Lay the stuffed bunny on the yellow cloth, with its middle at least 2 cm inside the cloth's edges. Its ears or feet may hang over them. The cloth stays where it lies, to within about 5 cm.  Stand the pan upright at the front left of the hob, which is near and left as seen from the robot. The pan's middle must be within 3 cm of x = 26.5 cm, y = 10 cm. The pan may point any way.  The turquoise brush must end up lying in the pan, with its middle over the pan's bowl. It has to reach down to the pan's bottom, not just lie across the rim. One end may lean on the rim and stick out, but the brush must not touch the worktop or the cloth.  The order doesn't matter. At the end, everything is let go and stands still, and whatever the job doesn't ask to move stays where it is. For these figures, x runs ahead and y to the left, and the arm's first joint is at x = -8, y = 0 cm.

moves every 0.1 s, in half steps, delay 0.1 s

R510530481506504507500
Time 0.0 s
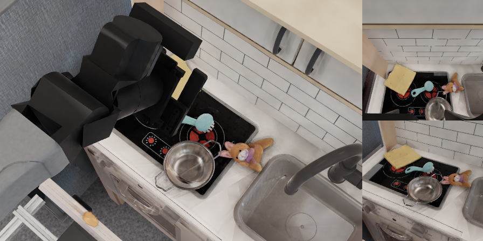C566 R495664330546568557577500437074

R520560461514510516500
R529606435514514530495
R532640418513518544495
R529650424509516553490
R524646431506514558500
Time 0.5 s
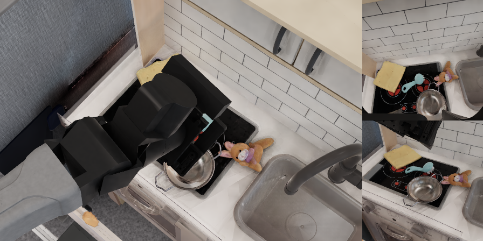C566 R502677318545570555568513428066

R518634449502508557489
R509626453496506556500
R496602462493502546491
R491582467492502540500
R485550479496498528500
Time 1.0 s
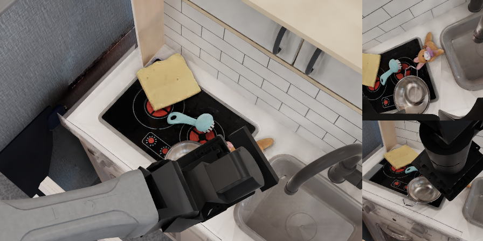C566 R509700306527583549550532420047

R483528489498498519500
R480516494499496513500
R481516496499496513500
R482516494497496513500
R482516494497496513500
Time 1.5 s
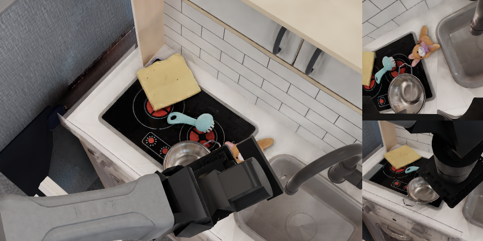C566 R509701305524584549549533420049

R482516494496498511500
R487514495498500509500
R491508496499500506500
R495506497
R497506497
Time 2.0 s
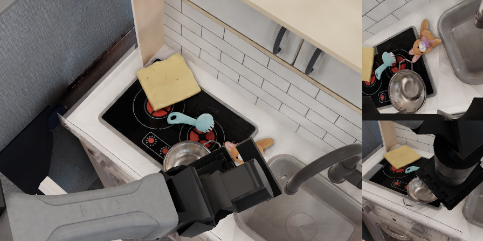C566 R507703304519585549549535420049

hold
hold
hold
R504518509500500500482
R508534517500500500482
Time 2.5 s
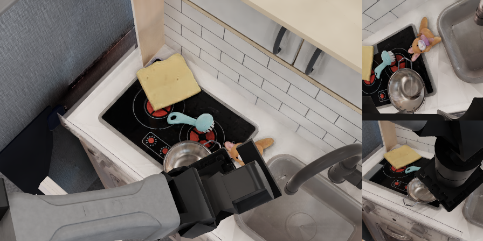C566 R507703304519585549549535420044

R511546524500500500491
R514548530501502496509
R513544532
R512540530501504494500
R516534525501504494500
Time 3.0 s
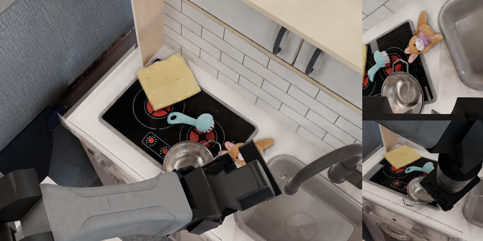C566 R508711307516586549549536420031

R517530523501506494500
R514526517499506494500
R510524516499504494500
R506518511499504494500
R506514507497504497500
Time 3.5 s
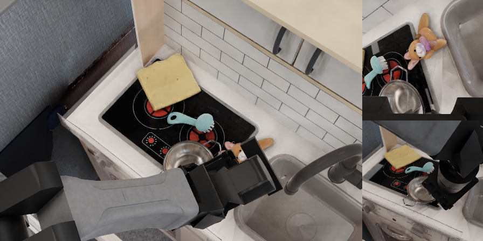C566 R509714310517585550549536421031

R503512503497506497500
R503512503497506497500
R503510503497506497500
R503510503497504497500
R502508502
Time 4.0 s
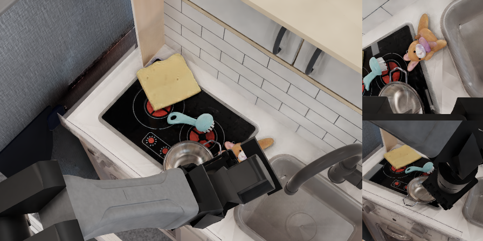C566 R510715310518585550549536421031

R504506501
R502504500
hold
hold
hold
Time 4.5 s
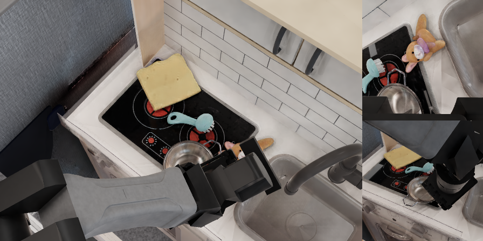C566 R510716311520585548548535419031

hold
R498500500500500500469
R500500500500500500469
R500500500500500500483
hold
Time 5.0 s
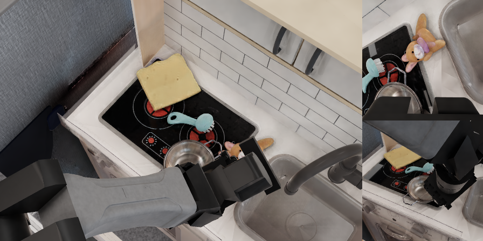C566 R510716311520585548548535419004

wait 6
R487472486
R476444474
R443432494504522499497
R416424520509540494497
R399444552514562497497
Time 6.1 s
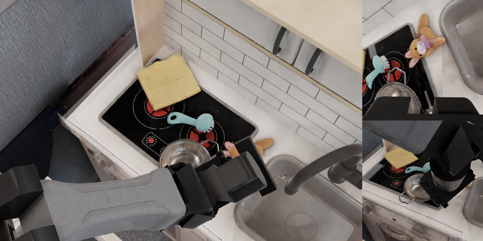C566 R506711310523585548545534417004

R399462581516574499497
R417474591513588501497
R433474590511598502497
R451472580508600500497
R463472565504598501497
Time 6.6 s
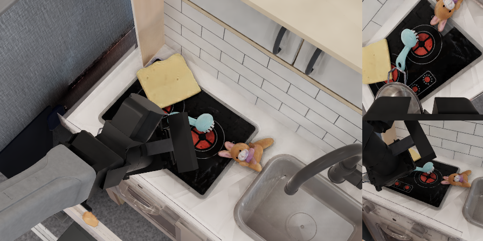C566 R480708326535585538515535408004

R481472547500586502497
R491474533500572500497
R502480510500552498497
R507484496500534498497
R512484491500520498497
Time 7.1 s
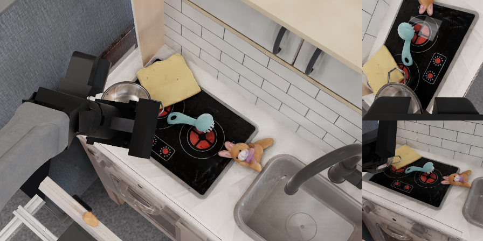C566 R473707336547586522479535409004

R511482496500512498497
R508480500502508500497
R507480503
R507482505
R505488503
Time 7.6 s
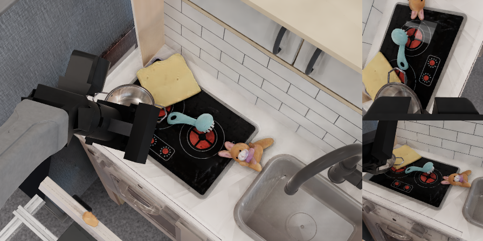C566 R473706335548586518473534410004

R502494500
hold
hold
R500496502
R500496502
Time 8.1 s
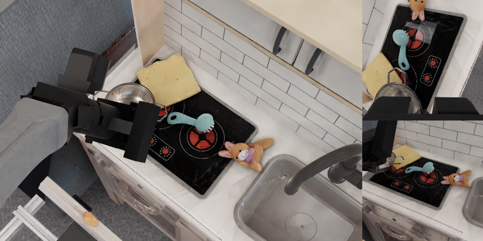C566 R474705335548586518472534410004

R500496502
R500496502
R500496502
R500496502
R500496502
R500496502
R500496502
R500496502
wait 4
R500518500
R502536500
R502548500
R501562496
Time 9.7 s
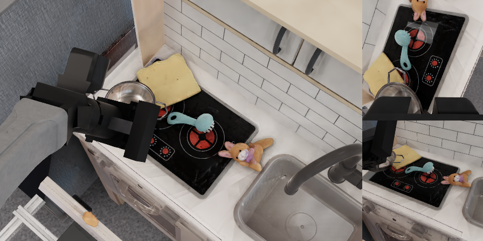C566 R474705336549585520473536411004

R500566490
R500566492494500501497
R500558492494500501497
R500552492
R500544490494500501497
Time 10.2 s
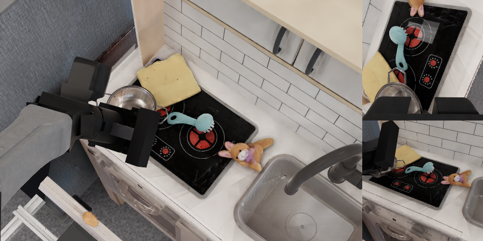C566 R474710336549585520473537411004

R498540488494500501497
R497538486492500502497
R497540484492500502497
R496540482490500502497
R496540482490500502497
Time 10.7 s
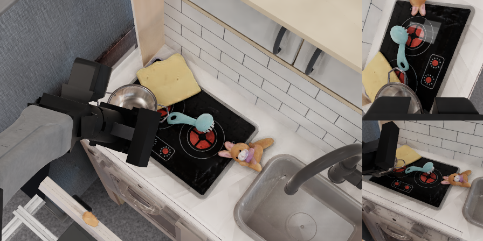C566 R474711337549584522473539412004

R497534484490500502497
R500518490
hold
hold
hold
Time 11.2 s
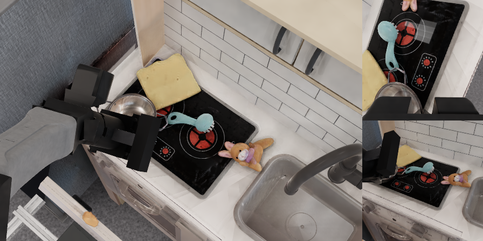C566 R474716335548586518472535410004

hold
R502500498500500500525
R500500498500500500525
R500500498500500500521
hold
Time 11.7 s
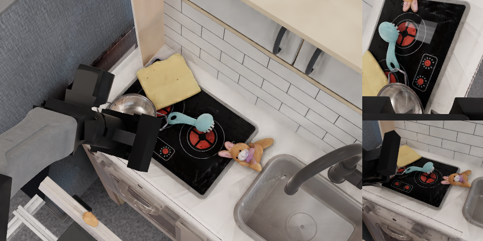C566 R474716335549585518472535411029

hold
hold
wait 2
R482470494
R465440487
R499422496497498486500
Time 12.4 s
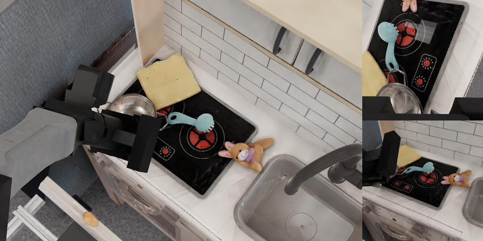C566 R474715334549586518472534410028

R539412512495498475500
R599436534481500469513
R633462539467500468513
R638490534453502479522
R621502521447502489512
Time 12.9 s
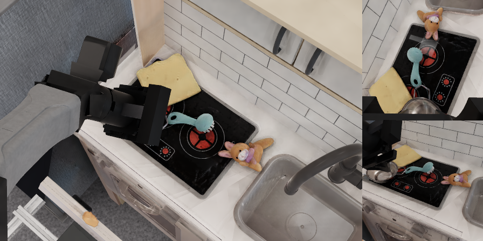C566 R487704340561579512477532408045

R586500512450500496517
R562496505457498499506
R529498492466498503505
R509502484477498505500
R498502482483498506500
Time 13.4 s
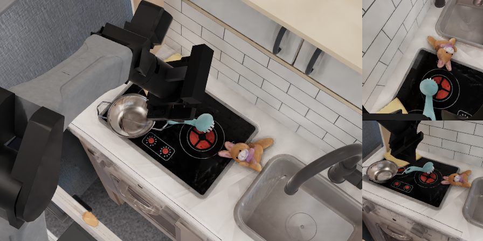C566 R503704345564576494477513404064

R497502486489500504500
R498500492492500502500
R499498496494500501500
R502498500
hold
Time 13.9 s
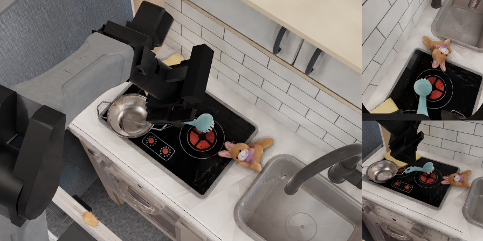C566 R503704343563577490477507403063

hold
hold
hold
hold
hold
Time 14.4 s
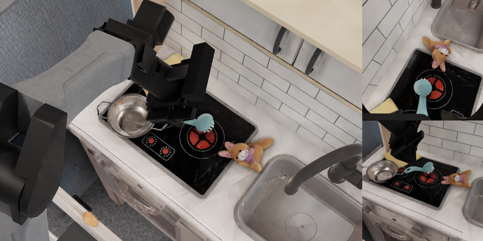C566 R503704343563577490477506403063

R515514505
R532528507505498497500
R540540506505498497500
R542544507507498496500
R534546505506496499500
R526548507504496501500
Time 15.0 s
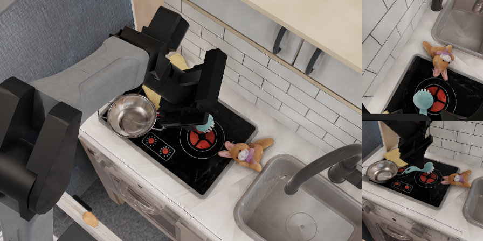C566 R509708342564576489476506403063

R520542506506496501500
R514538509506496501500
R508532509507494503500
R504530509507496503500
R497528503505496505500
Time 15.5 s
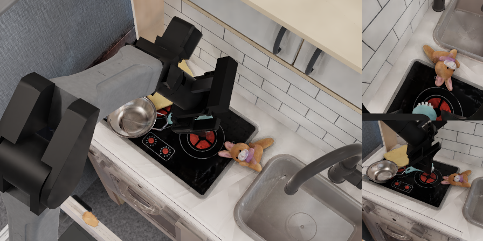C566 R515713341565575489477506403063

R487526499501496506500
R485524499502496508500
R486522501504496507500
R486522501504496507500
R486522501504496507500
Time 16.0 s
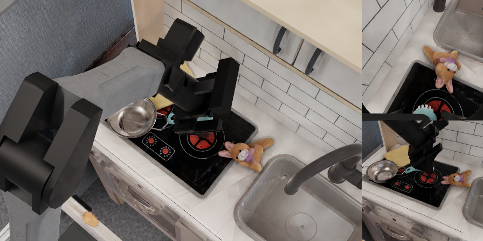C566 R515714341565575489477505403063

R486522501504498507500
R486522501503498505500
R488518502503498505500
R493510506
R498502509
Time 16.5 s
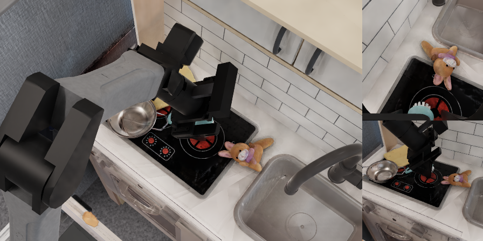C566 R513716340563577489478504403063

R499500506
hold
hold
hold
hold
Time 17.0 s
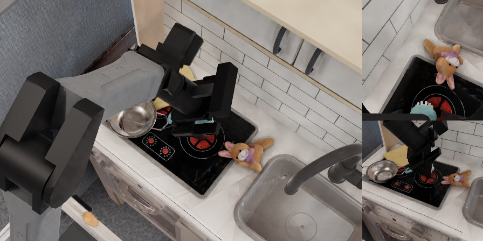C566 R513717341563577491478506403063

R500500498500500500460
R500500498500500500460
R500498500500500500460
R500498500500500500465
R500498500500500500465
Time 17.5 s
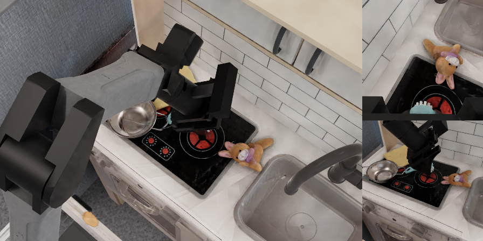C566 R513717341563577491478506403036

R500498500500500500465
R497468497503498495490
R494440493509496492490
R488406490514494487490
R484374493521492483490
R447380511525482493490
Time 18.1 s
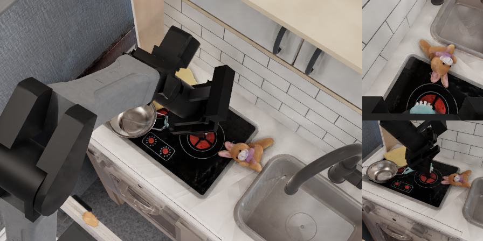C566 R512713339564577492479508403036

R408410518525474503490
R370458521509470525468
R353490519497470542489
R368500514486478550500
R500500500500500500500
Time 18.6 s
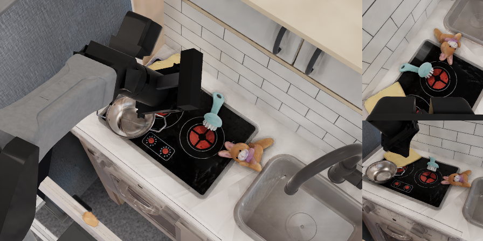C566 R492702343555583509494515401000

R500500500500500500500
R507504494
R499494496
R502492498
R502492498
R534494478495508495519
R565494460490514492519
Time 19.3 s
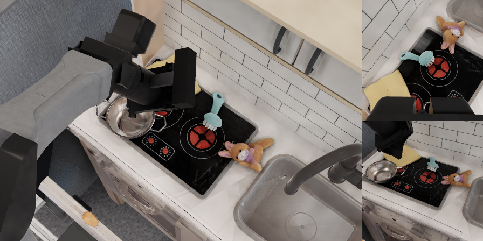C566 R491703344554583510494516401001

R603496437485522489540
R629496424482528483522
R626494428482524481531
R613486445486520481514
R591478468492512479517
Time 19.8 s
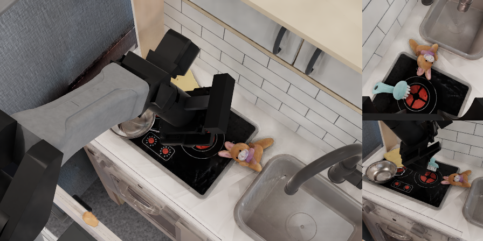C566 R508706330556582493479507403057

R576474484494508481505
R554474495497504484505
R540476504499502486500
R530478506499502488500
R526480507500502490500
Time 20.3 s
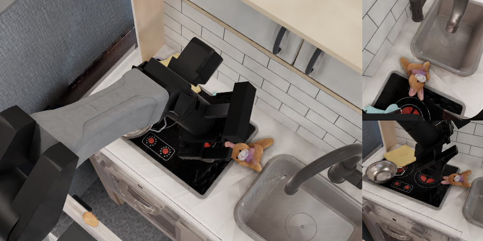C566 R517705326560579488475504403068

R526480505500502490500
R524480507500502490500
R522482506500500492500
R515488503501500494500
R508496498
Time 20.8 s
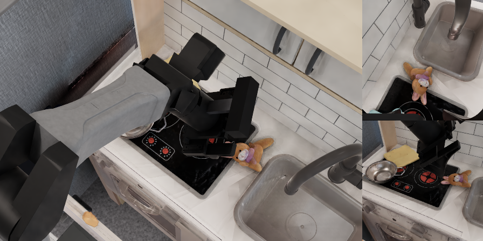C566 R519703327563577488475506403068

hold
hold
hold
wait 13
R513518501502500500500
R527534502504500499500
